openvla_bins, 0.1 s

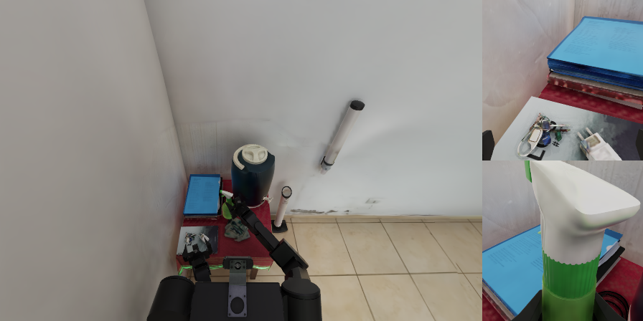R -70 245 1157, -67 -40 62, 73 -48 48, 32. L -244 444 1057, -37 -51 77, 93 -26 27, 99. Camera 1228, 3 -69 -72

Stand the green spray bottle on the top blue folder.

117 124 130 128 125 126 0 128 128 128 128 128 128 255
